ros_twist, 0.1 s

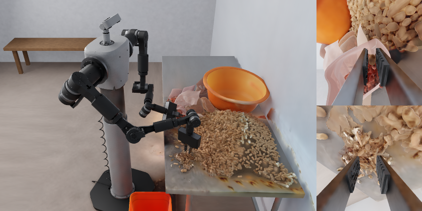R 591 -165 70, -1 1 -100, 94 -33 -1, 26. L 445 169 65, 63 55 -54, 4 -72 -69, 13. Camera 865 -1475 1314, -28 78 -56, 94 34 0

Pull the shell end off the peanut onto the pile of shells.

right_twist: {linear: {x: -0.019, y: -0.215, z: 0.078}, angular: {x: 0.00, y: 0.00, z: 0.00}}
right_gripper: {position: 0.026}
left_twist: {linear: {x: -0.014, y: -0.009, z: -0.001}, angular: {x: -0.17, y: -0.36, z: 0.00}}
left_gripper: {position: 0.010}
